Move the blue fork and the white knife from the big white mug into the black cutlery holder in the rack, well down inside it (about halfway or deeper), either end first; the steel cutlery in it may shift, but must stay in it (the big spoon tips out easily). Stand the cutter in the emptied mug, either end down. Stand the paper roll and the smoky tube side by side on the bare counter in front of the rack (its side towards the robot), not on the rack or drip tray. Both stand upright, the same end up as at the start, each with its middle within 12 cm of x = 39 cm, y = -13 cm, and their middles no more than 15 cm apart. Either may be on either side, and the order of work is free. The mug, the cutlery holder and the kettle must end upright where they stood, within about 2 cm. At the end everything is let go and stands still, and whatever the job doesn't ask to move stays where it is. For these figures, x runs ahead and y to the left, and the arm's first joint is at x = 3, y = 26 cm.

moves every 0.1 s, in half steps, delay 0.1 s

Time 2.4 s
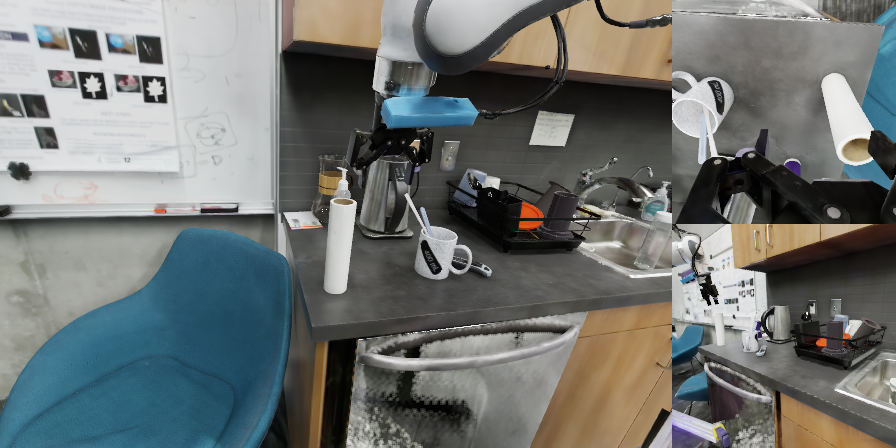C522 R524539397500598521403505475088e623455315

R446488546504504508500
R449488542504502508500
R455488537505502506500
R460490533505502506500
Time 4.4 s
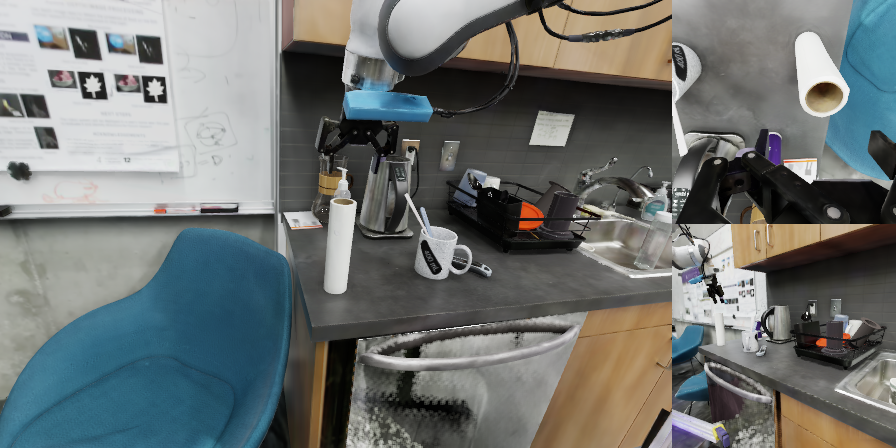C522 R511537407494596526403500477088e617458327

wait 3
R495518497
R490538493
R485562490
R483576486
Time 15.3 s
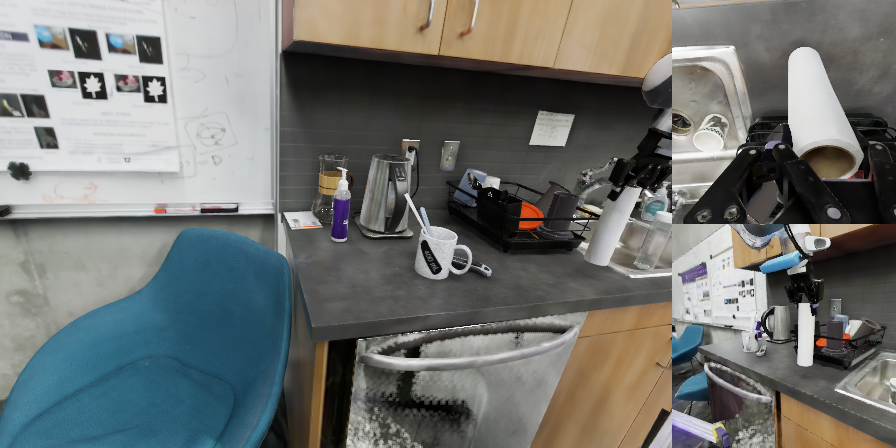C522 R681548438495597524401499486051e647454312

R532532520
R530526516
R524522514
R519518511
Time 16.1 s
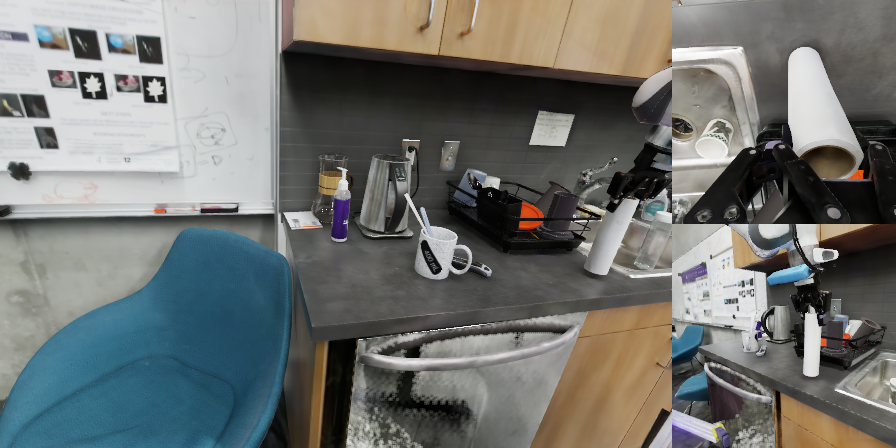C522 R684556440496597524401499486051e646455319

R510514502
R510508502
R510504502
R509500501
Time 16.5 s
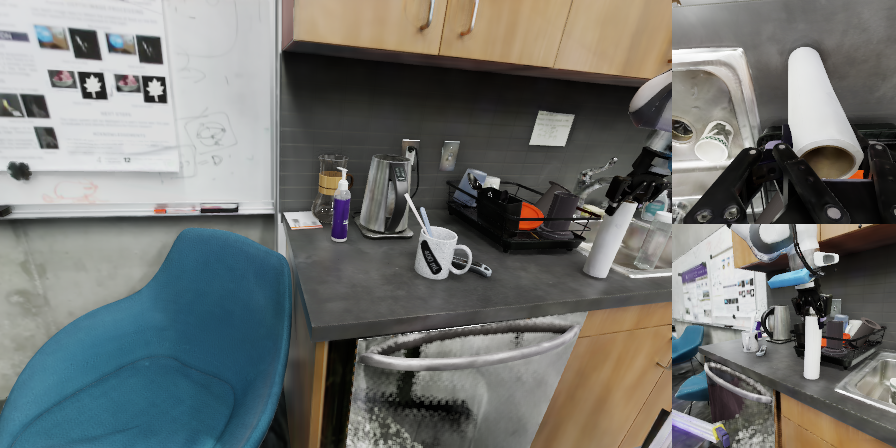C522 R684558440496597524401499486051e646455320

R508500503
R508498503
R507500500
hold
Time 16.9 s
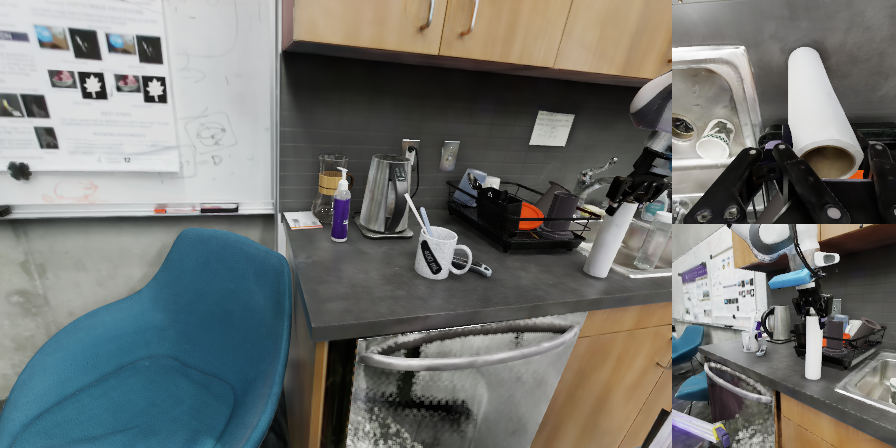C522 R685558440496597525401500486051e646455320

hold
hold
R496496499
R496496499
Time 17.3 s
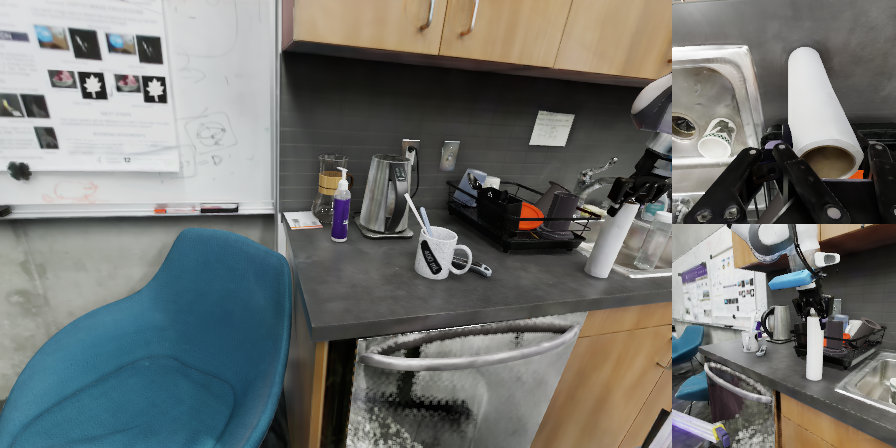C522 R685558440496597526401500485051e646455320

R496496499
R496496499
R496496499
R497496500
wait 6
R500502497500502500537
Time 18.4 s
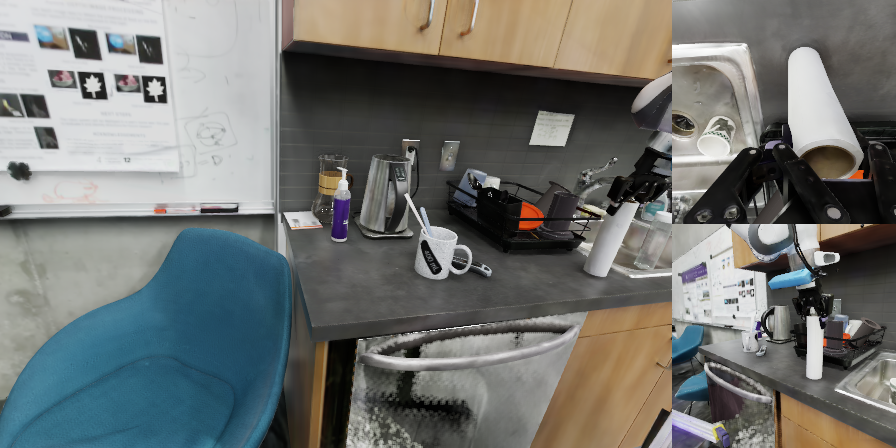C522 R685558440496596526401500485051e646455319

R500502497500502500537
R500500497500502500537
R500500500500502500528
R500500500500502500518
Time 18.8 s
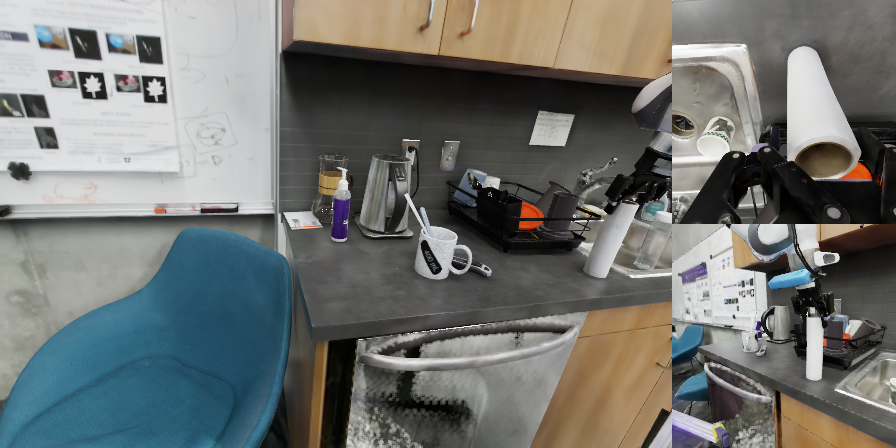C522 R685558440496596526401500485080e647455319

R500502500500502500508
hold
hold
hold
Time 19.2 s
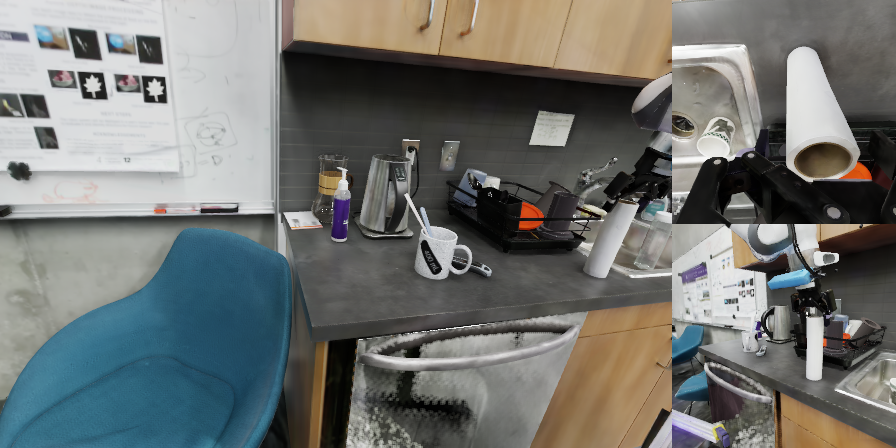C522 R685558440496596526401500486088e647455319

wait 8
R500474500
R500446500
R495422514
R489404526
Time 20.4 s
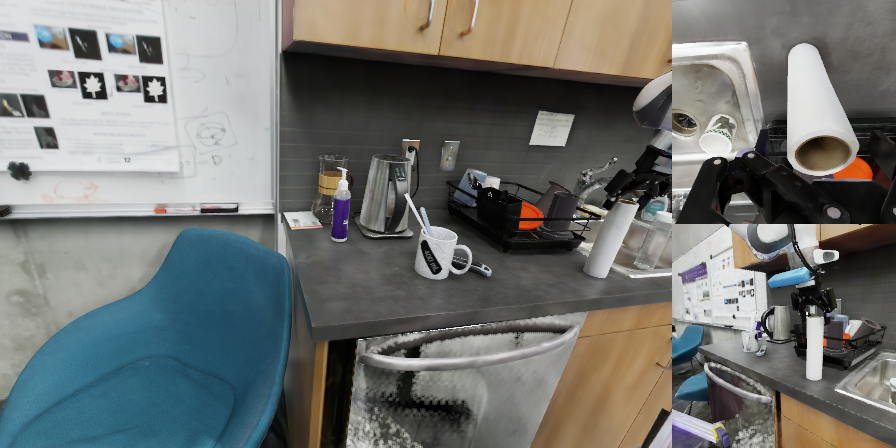C522 R685554441496596528401500486088e647455318

R481426548
R476454566493498500500
R474486579491498499500
R473506591491500499500
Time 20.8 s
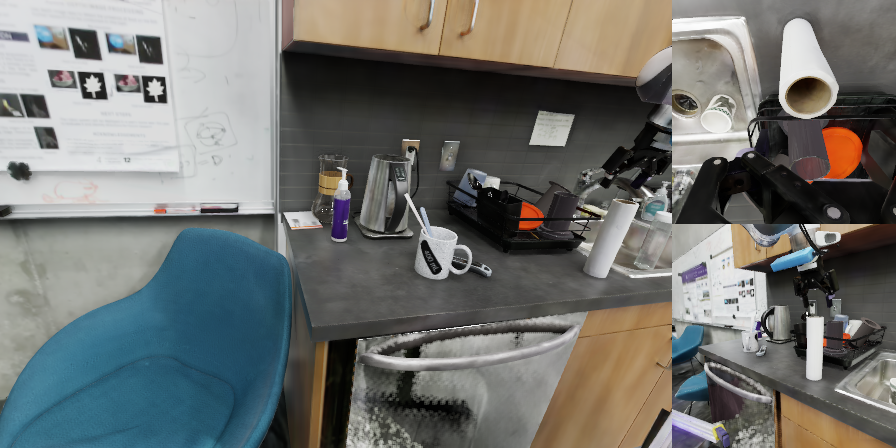C522 R681543448495595530401500486088e646455319

R475514599491500499500
R476516600491500499500
R485514577491500499500
R487510571491500499500
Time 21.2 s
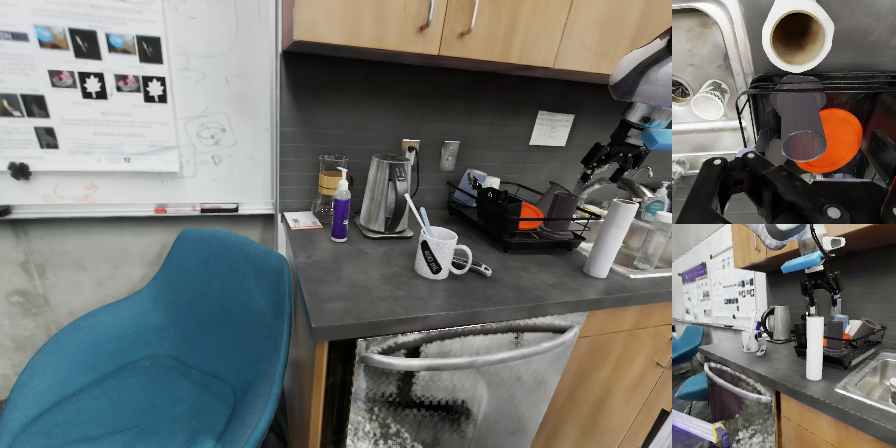C522 R677544460496596529401500486088e643457329

R488508562490500500500
R488506560492500501500
R489506551492500501500
R490508546494500501500
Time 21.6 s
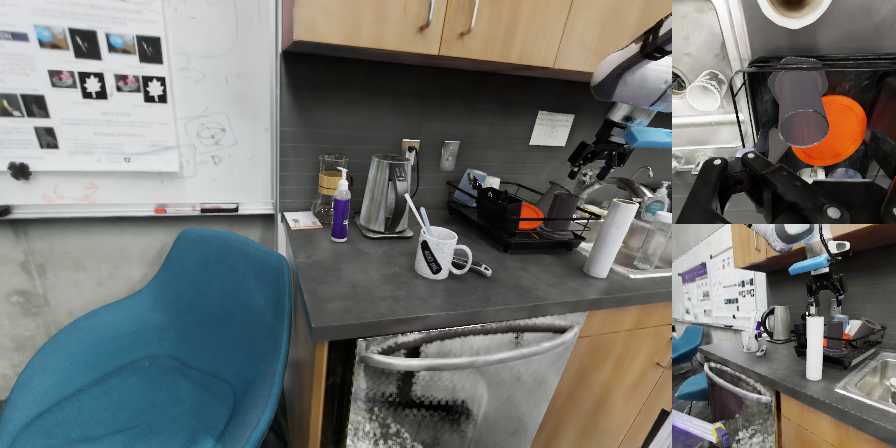C522 R675544467497596528401501486088e641459337

R491510538493500503500
R492508533493500503500
R493508531493500503500
R494508530493500503500
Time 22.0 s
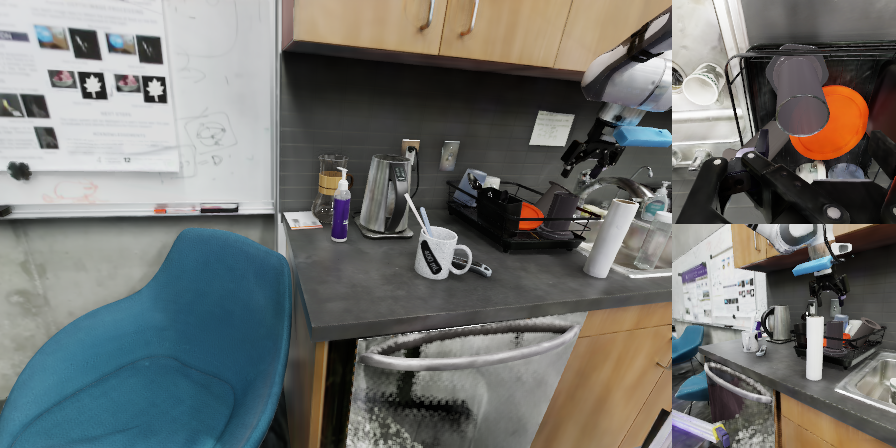C522 R674544471497596528401501486088e640460341

R492510529493498503500
R494510525493498503500
R495510521494498501500
R499510516494500501500
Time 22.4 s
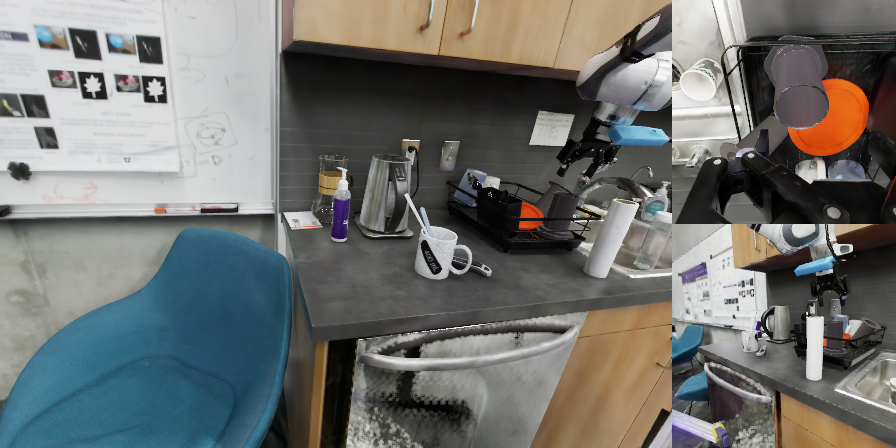C522 R673544474497596528401501486088e639461343

R499510512493500503500
R500508507493500503500
R500508507493498503500
R500508507493498503500
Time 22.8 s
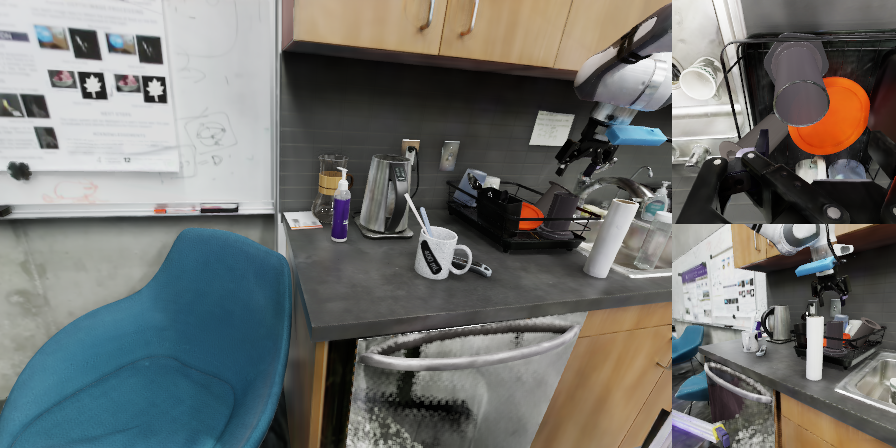C522 R673544474497596528401501486088e639462344

R501508508
R503508507
R502504504
hold
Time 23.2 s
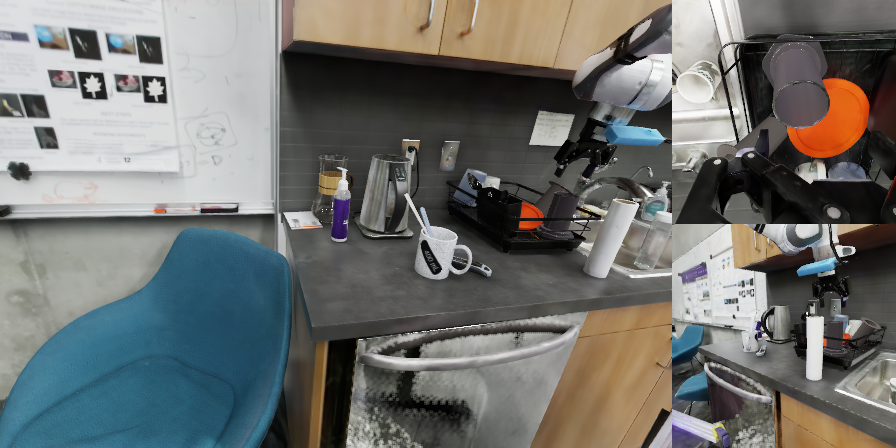C522 R673545475496597526401500486088e639463346

hold
R500496497
R500498497
R498498496
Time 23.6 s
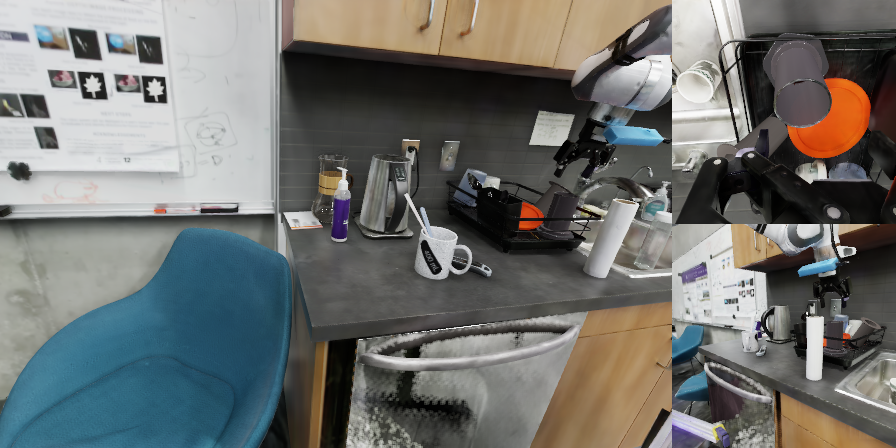C522 R673545476496597525401500486088e639463347

R498500496
R498500496
R498500496
R498500496
R498500496
R500518497
R503538500
R504560501
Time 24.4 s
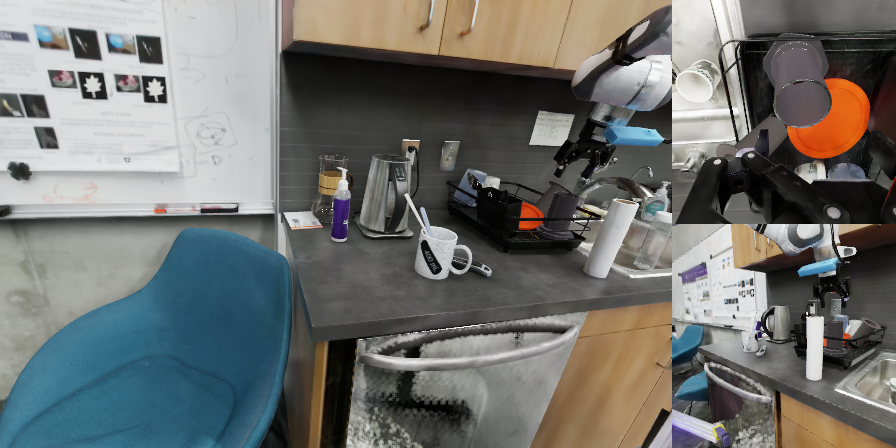C522 R672547475495597525401499485088e639464347

R510572507
R512560511
R512558514
R511550515503502495500
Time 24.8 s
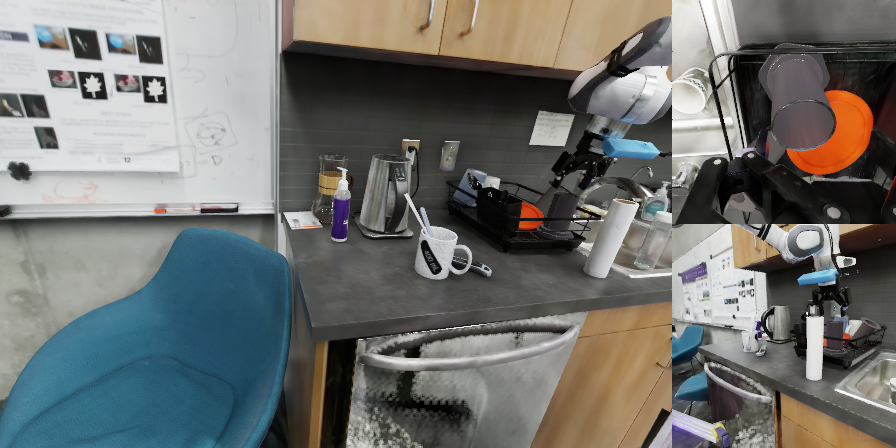C522 R673555475494597524401498485088e639465349

R511546515505502496500
R510540514505502496500
R511536512
R511530512
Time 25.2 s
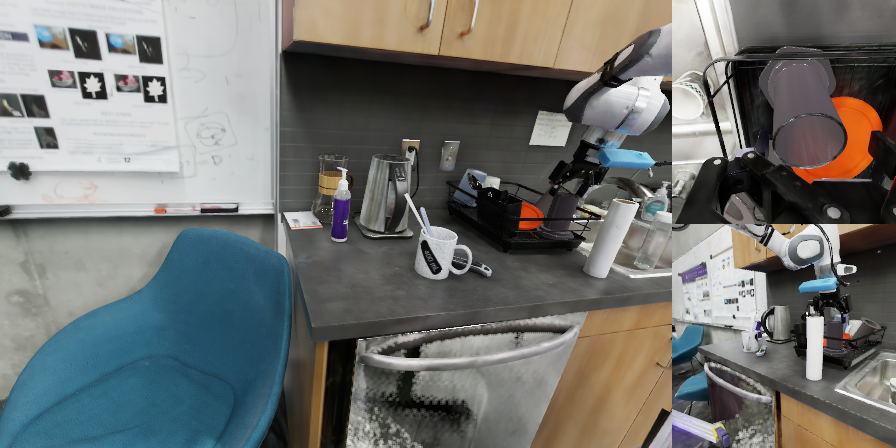C522 R673561475495597524401498485088e638466351

R511528512
R509528511
R509528511
R509526511
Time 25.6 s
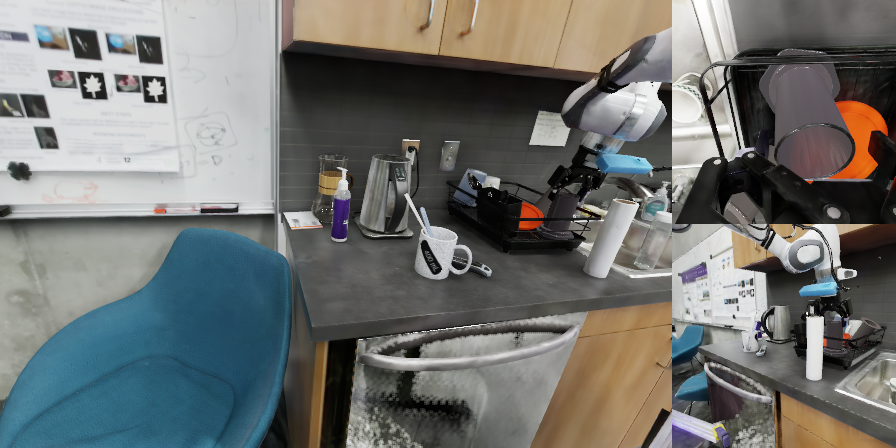C522 R674564475495597524401498485088e638466352

R509520511
R509514511
R508510510
R508506510
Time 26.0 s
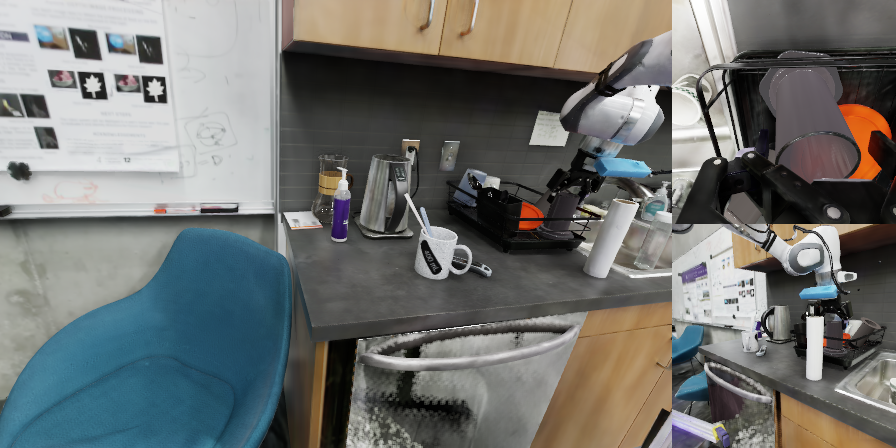C522 R674565476495597524401498485088e638467353

R506506509
R504506505
R502504504
hold
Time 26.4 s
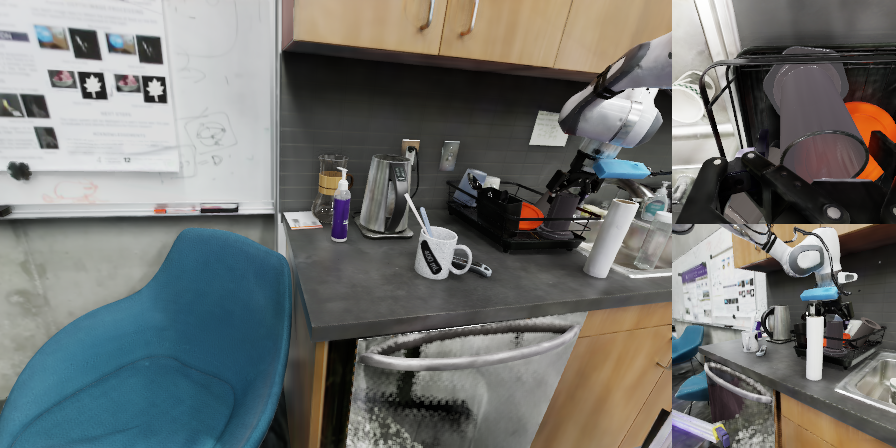C522 R675566477496597526401500486088e638467353

hold
hold
hold
R498498499500500500460
R498498499500500500460
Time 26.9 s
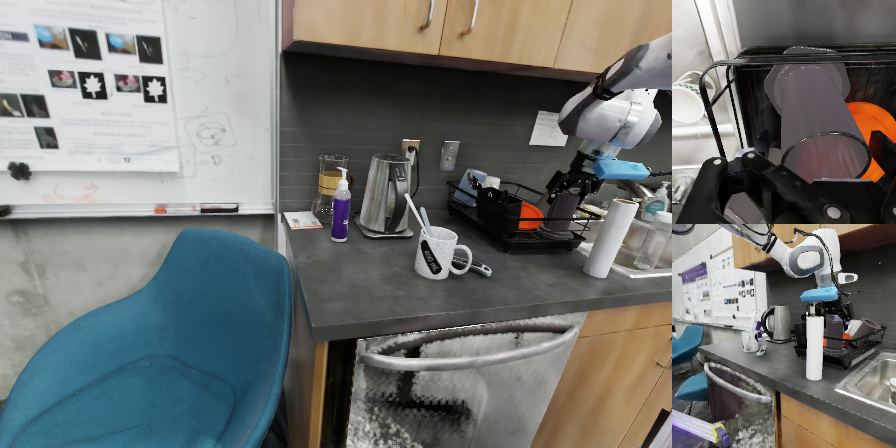C522 R675566477496597526401500486085e638468354

R498498499500500500460
R498498499500500500460
R498498499500500500460
R498498499500500500460
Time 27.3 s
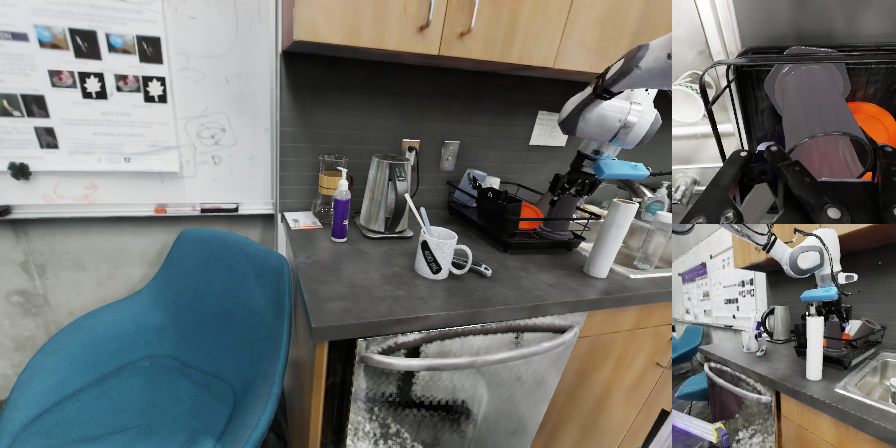C522 R675566477496597526401500486062e638467354

R498498499500500500460
R498498499500500500460
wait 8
R514496505
R529494511
R543490518
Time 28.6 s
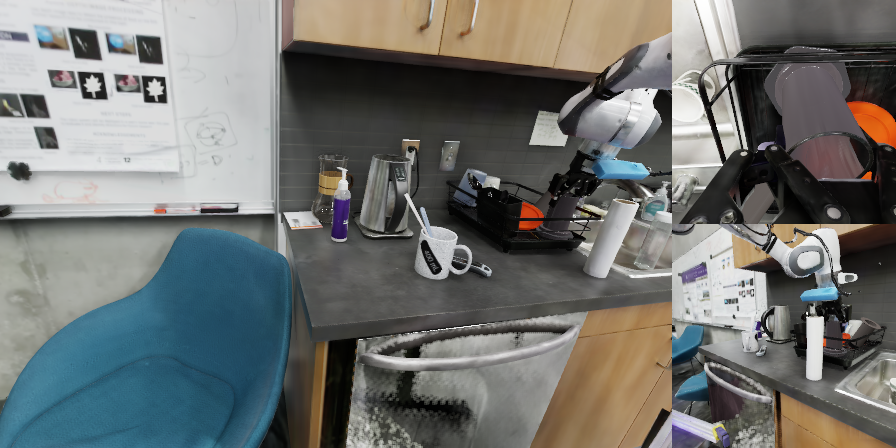C522 R675566477496596526401500486062e638468354

R553488525
R543474523
R526464518
R511436515
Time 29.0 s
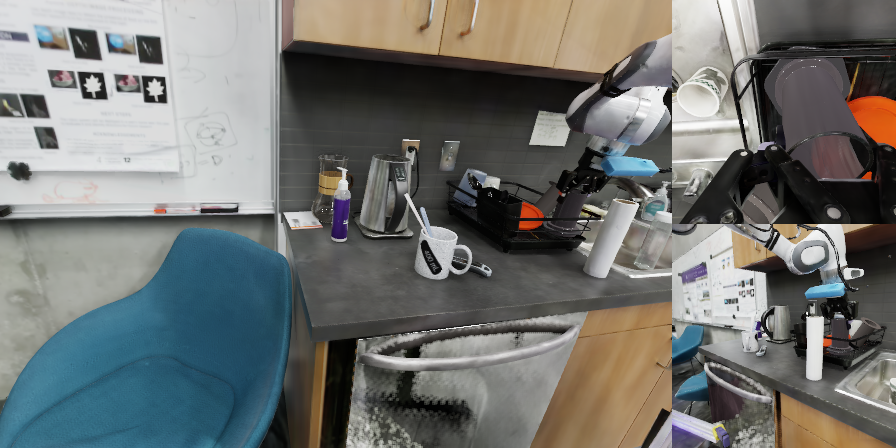C522 R681562479497596528401501487062e640468354

R505412513
R503390502
R504376491493500500490
R496384471493500500490
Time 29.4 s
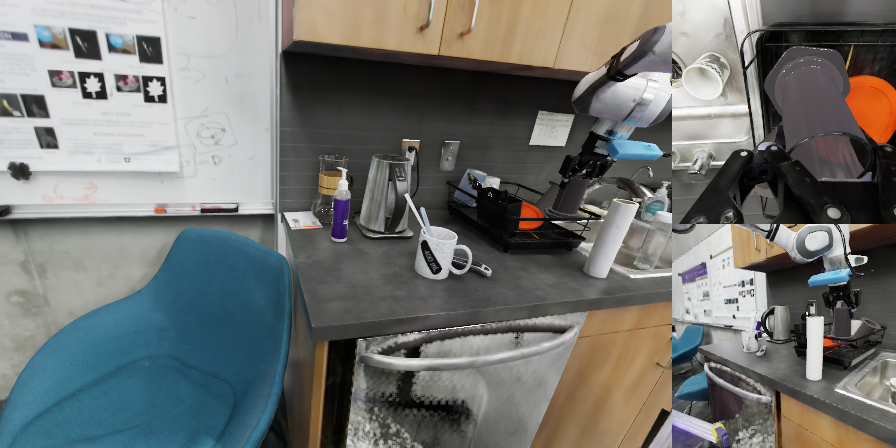C522 R680549481495596528401500484062e641466352

R488398455493500500490
R480414442494500498490
R471424436494498498490
R463430430494498498490
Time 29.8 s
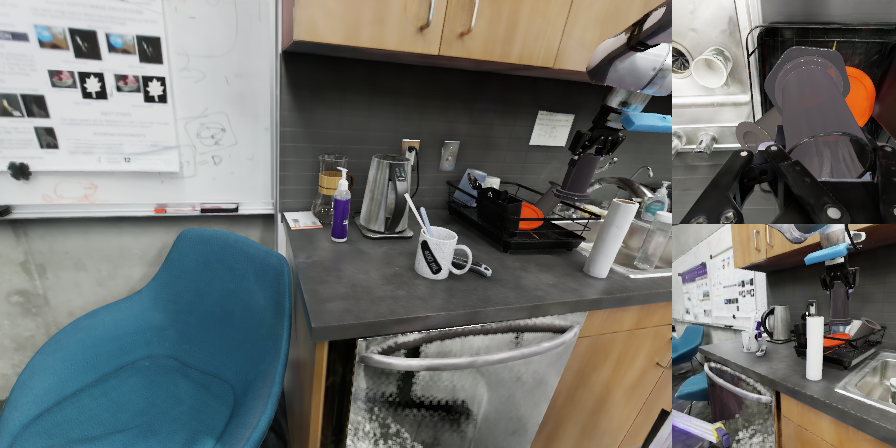C522 R678533476495596528402500481062e641463345

R461434427493498500490
R462434422494498501490
R462434422
R461436419494498501490
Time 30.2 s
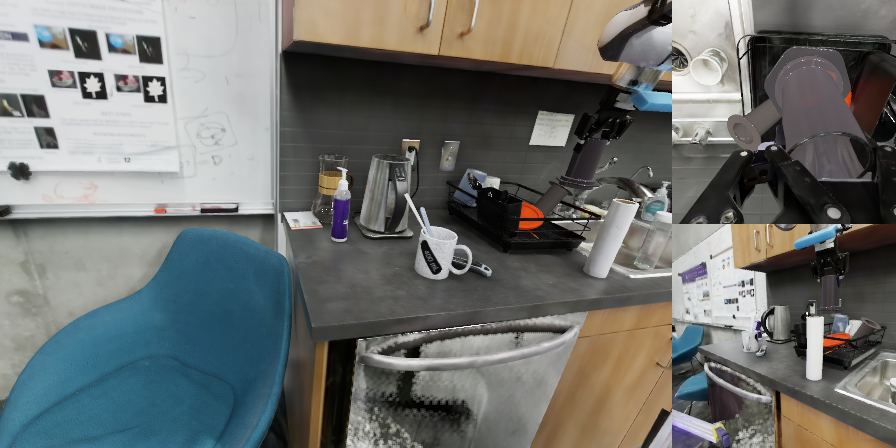C522 R673523468494596528402500478062e642458335

R458440417494498501490
R456452413496496499490
R452464408496496499490
R452496408496494499490
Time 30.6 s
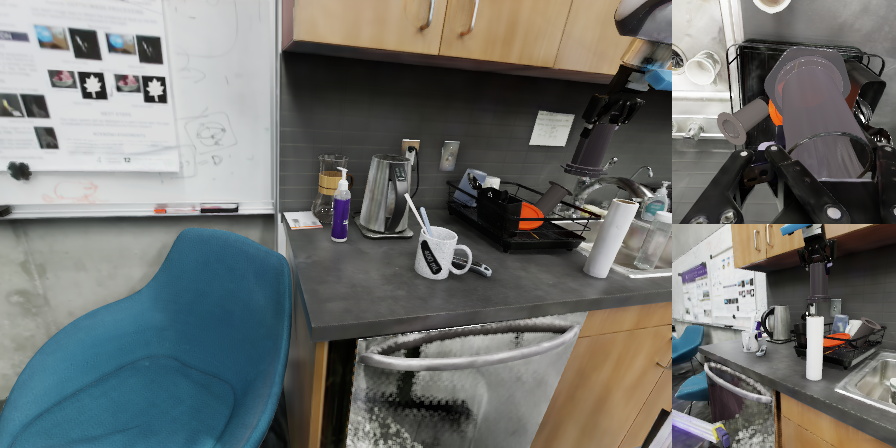C522 R666513459493596527403500474062e643456324

R452524408496494499490
R461558419496494499490
R469578432496496499490
R477592450498496499490
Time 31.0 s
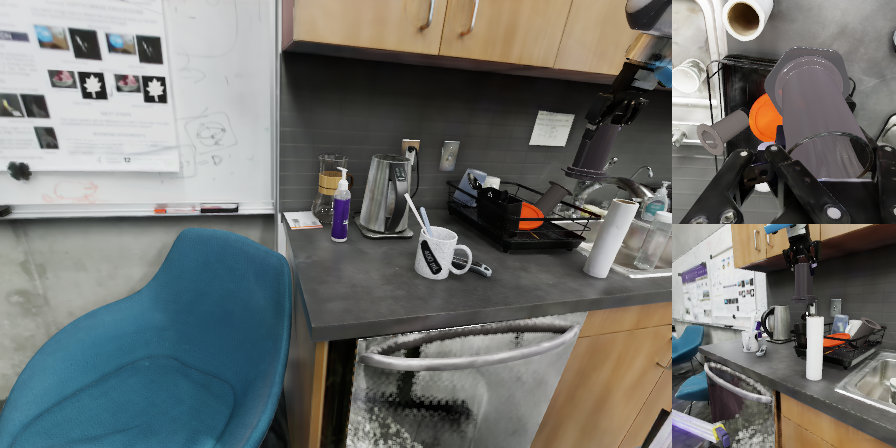C522 R659518448491596525405499469062e644454313

R483596461
R487598469501496498490
R491596472
R492594473502494497490
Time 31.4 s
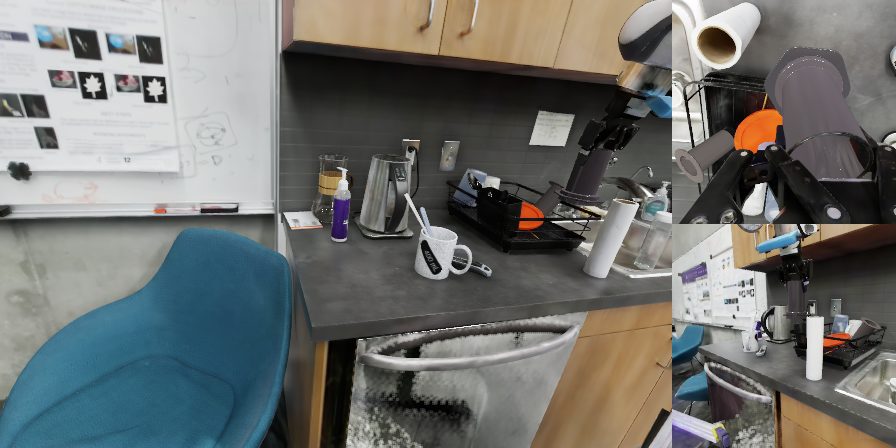C522 R657533443490597524405499468062e645454310

R491592474501494498490
R491590474501492498490
R490590476501492498490
R492590477503494500490
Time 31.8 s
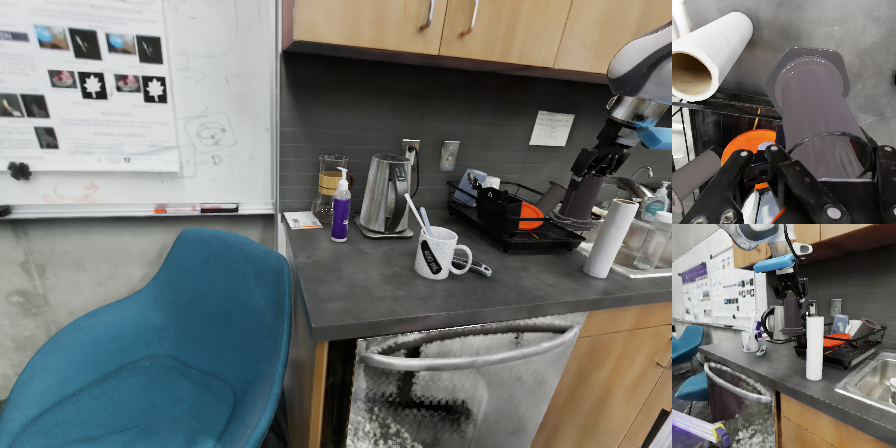C522 R655547439491597524407500464062e645454309

R492592480503494500490
R493592483
R495590489502496501490
R500568497
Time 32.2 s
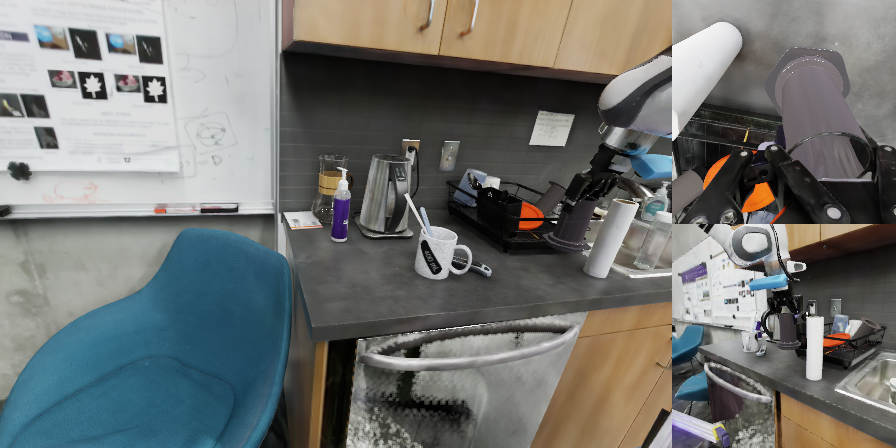C522 R652560435491597524408501462062e645454310

R503560502
R505552506
R507548507
R509542508
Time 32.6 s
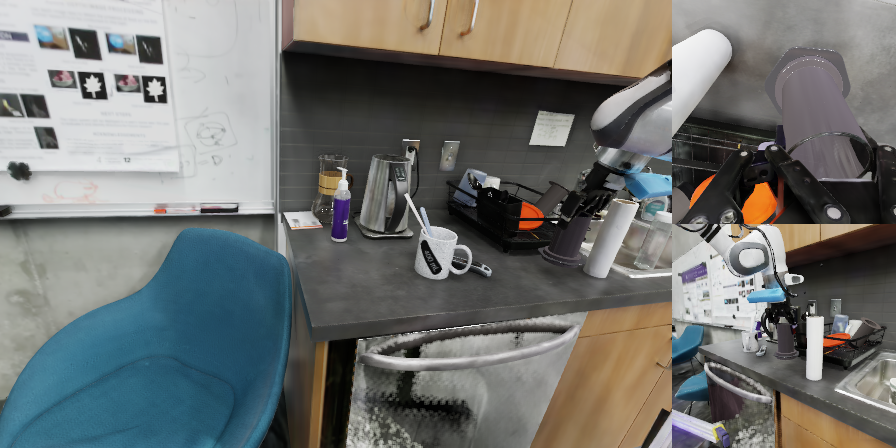C522 R651568434490596524408500461062e644454313

R509538508
R509532511
R509530511
R509528511
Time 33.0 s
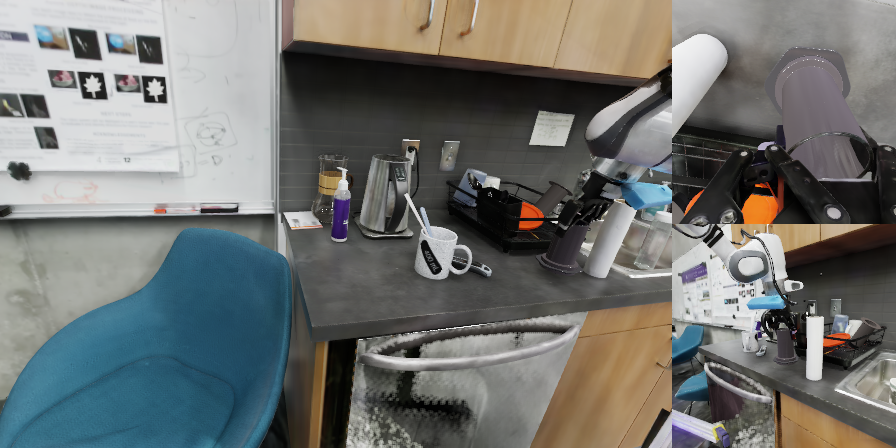C522 R651572434490596524408500461062e644454316

R509526511
R509526511
R509524511
R510518510
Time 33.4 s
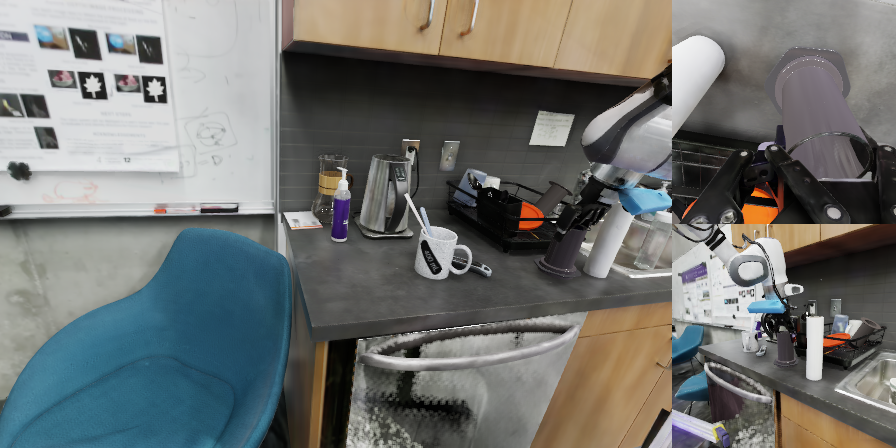C522 R651575434490596524408500461062e643454318

R510512510
R510508510
R508506510
R508506510
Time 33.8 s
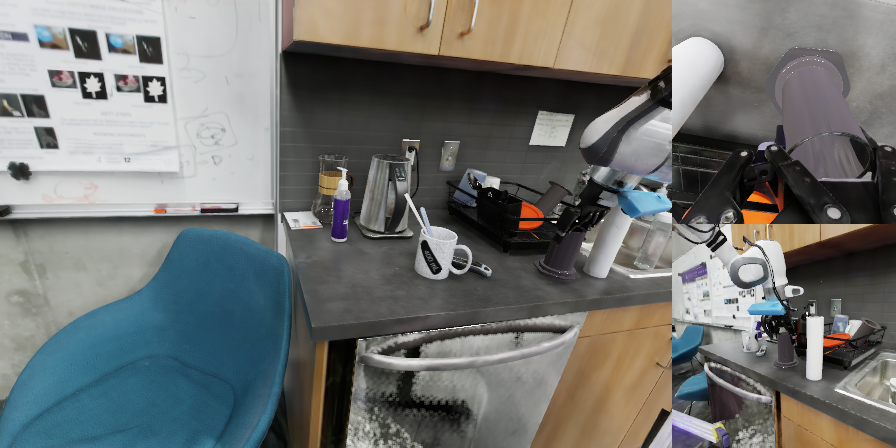C522 R652576434490596524408500461062e643455319

R509506508
R507504507
R504502508
R501498508
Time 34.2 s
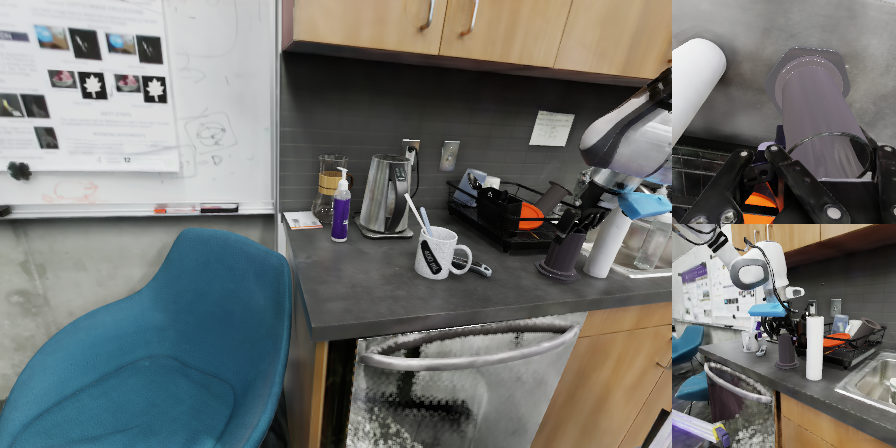C522 R653577434490596524408500461062e643455320

R500498507
hold
hold
hold
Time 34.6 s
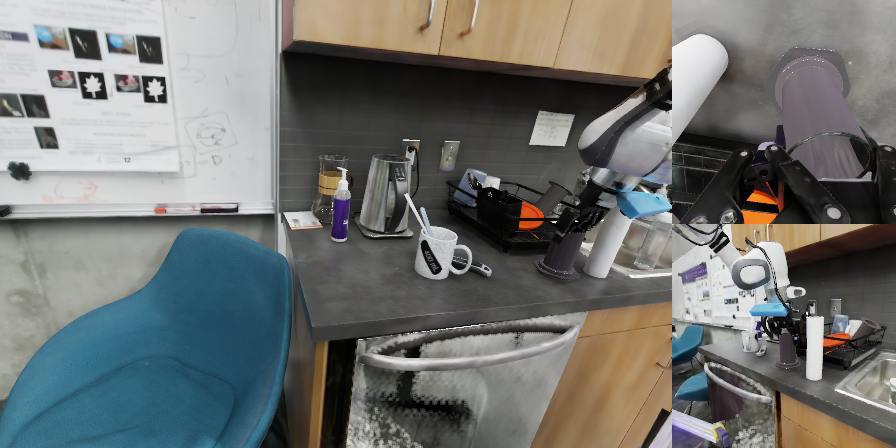C522 R653577436490596525408501461062e643455320

hold
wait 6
R500498497499498502527
R500498497499498502527
R500498497499498502527
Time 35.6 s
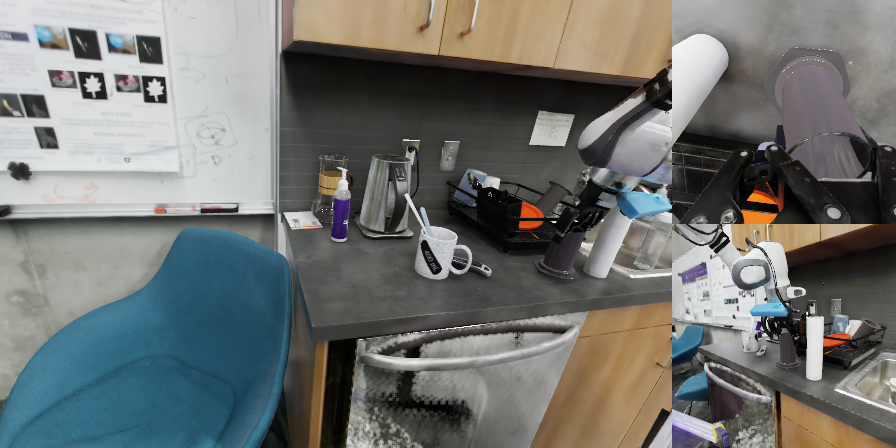C522 R653577436490596525408500461069e643455321

R501500496497500500519
R501500496497500500509
hold
hold
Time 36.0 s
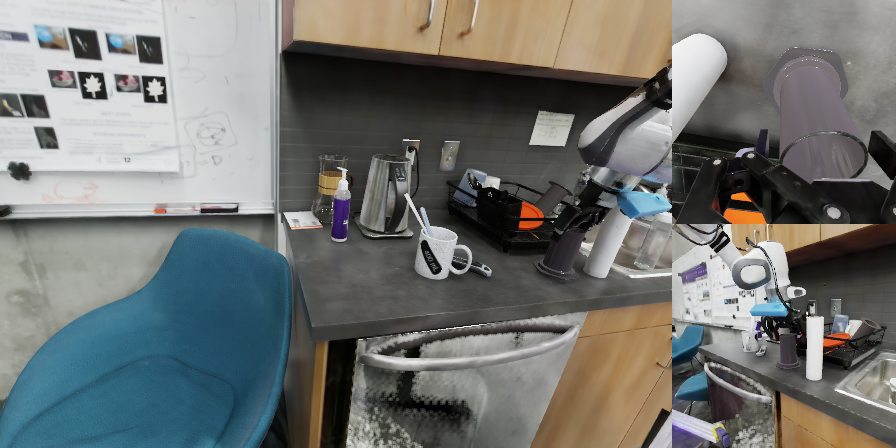C522 R652577435489597524408500461089e643455321

hold
hold
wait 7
R500472500
R501444498
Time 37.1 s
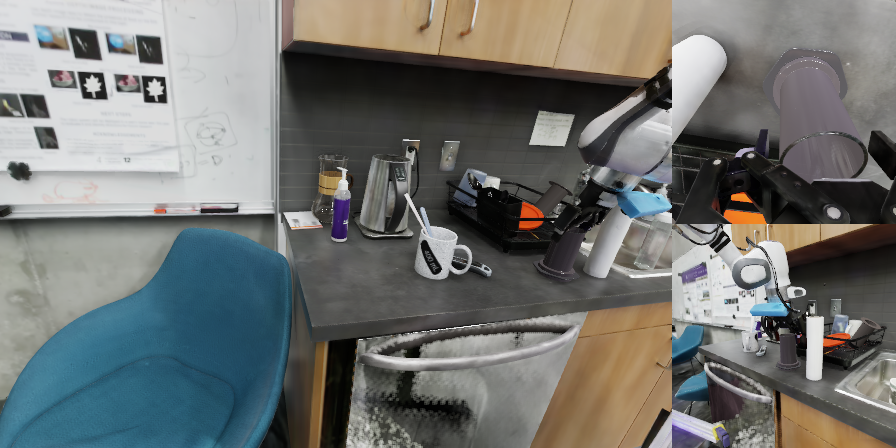C522 R652577435489597523408500460089e643455319

R486418500500498500500
R470400498
R441416498502494501495
R421438498500492500495
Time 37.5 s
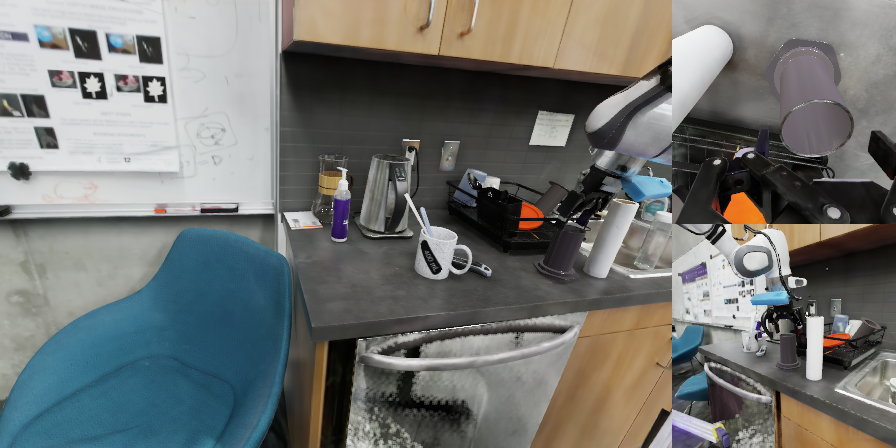C522 R650565436489597523409500458087e644454315

R408464499498490499493
R402478500500490497500
R400484504500488497494
R398484502497488498500
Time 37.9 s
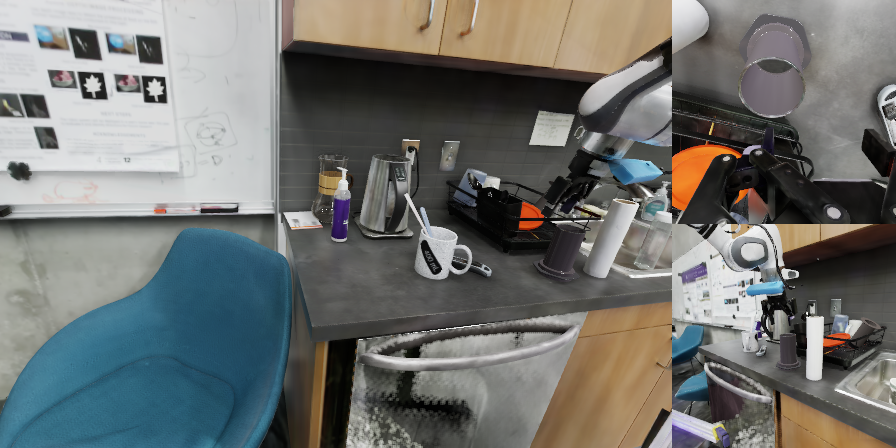C522 R637560436488597522412500452079e644454311

R400482504497488498494
R401480506497488498500
R402482507498490499493
R401484509497490498500
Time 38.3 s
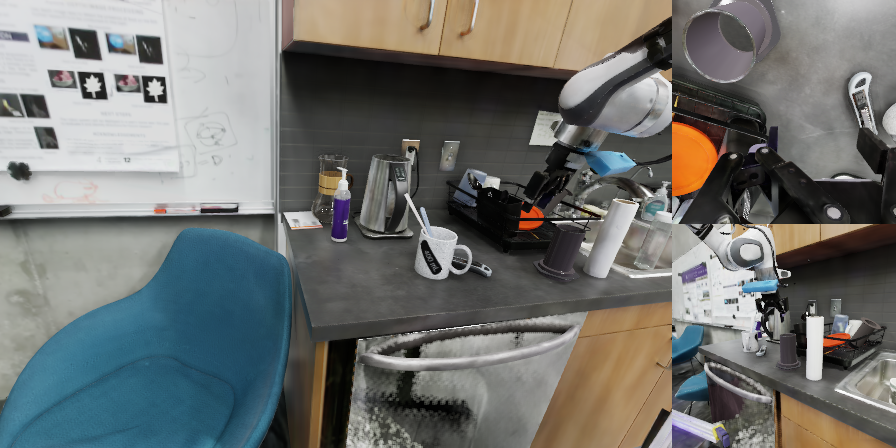C522 R623557436487597520416500446072e642454312

R401486509498490496494
R400488511498488496500
R399490512498488496494
R399492512497488498500
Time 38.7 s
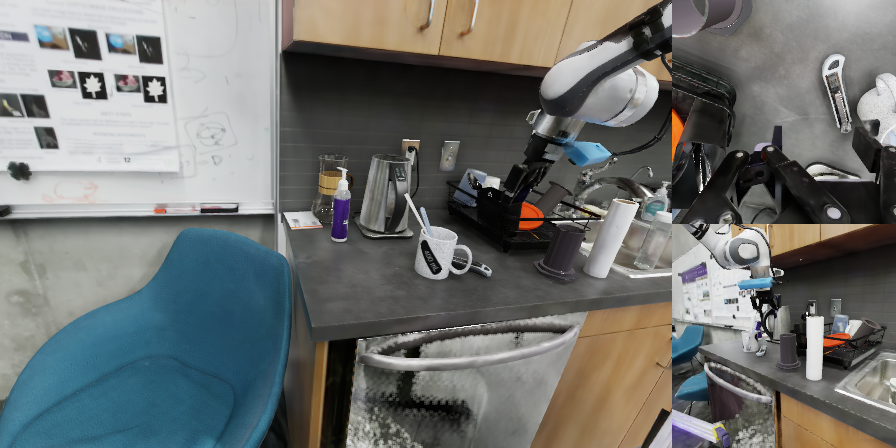C522 R609554437487597519420500440066e640454313

R400492514495488497494
R399492515495490497500
R396492516497490498494
R395492515497490498500
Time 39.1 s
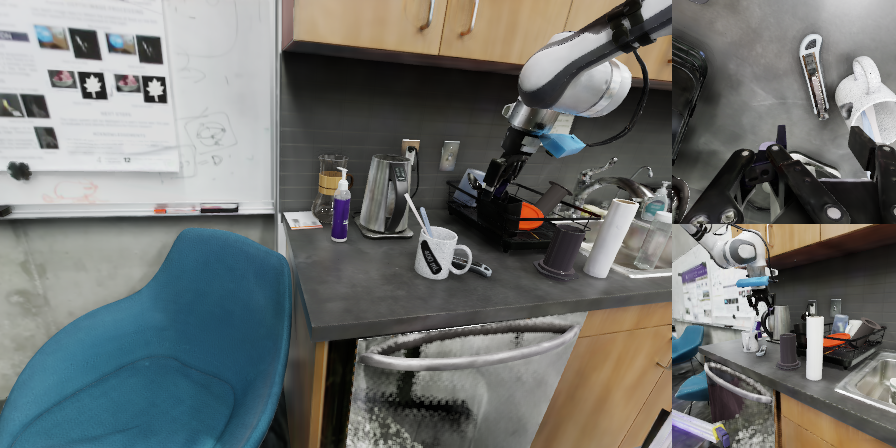C522 R596551437487598516424501435060e637454316

R395494515497488498493
R393494513497488498500
R393492513497488498495
R393492513494488498500
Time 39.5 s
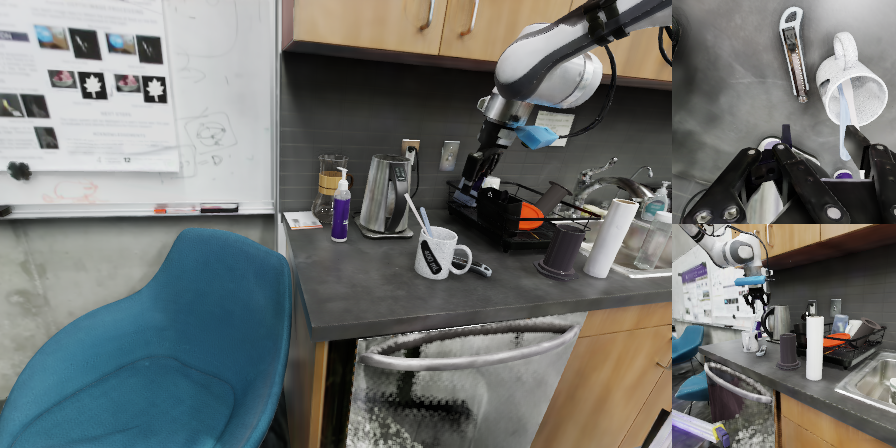C522 R583548438487598515429501429052e634455320

R393492513494490498494
R395494515496490499500
R418500513496494499500
R423502512496494499500
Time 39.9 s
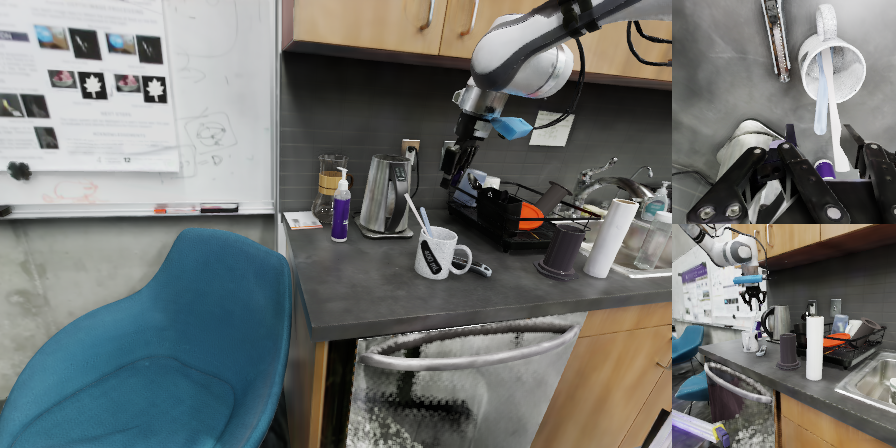C522 R570546439487598513434501425046e630456325

R430502510496494499500
R431500508
R438502505497496500500
R443502504497496500495
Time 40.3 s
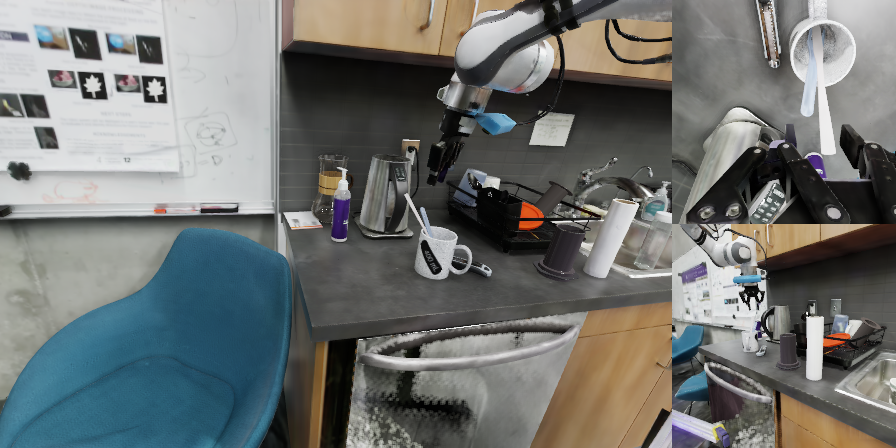C522 R564545440487599512436501423046e627457328

R451504505497498500495
R455504505
R456506504497498500500
R457506502
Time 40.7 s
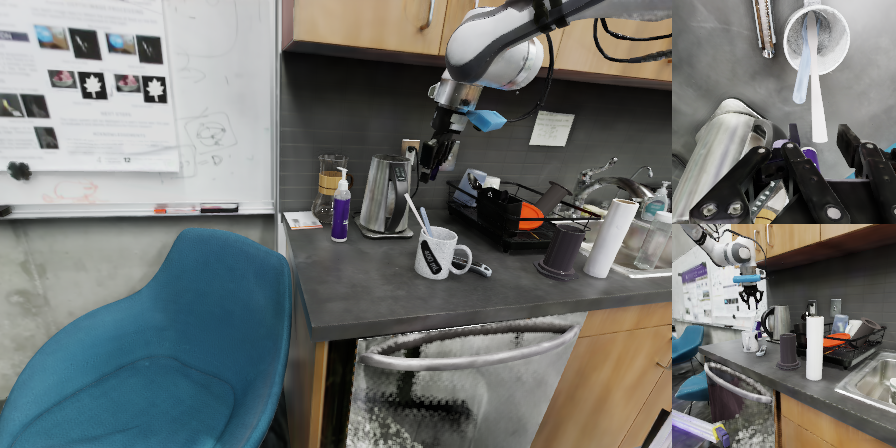C522 R559544440487599511438501422041e625457330

R458506500
R460506501
R466508500
R471510499
